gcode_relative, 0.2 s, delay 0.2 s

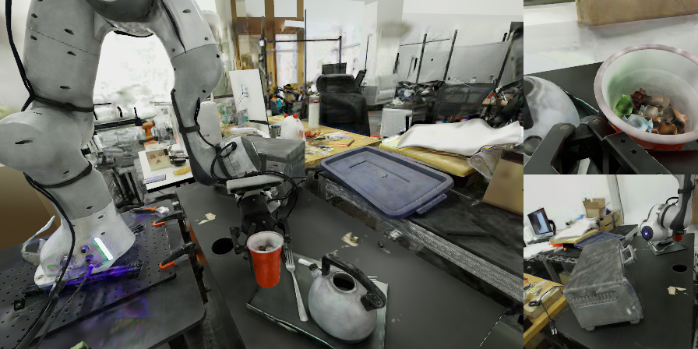R 329 -346 121, -30 -90 -32, -95 31 0, 67. Camera 176 -647 485, 42 80 -42, 86 -50 -8

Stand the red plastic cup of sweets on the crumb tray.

G91 G1 X0.4 Y-0.7 Z-18.8 A0.1 B-0.3 C0.2 S66.4
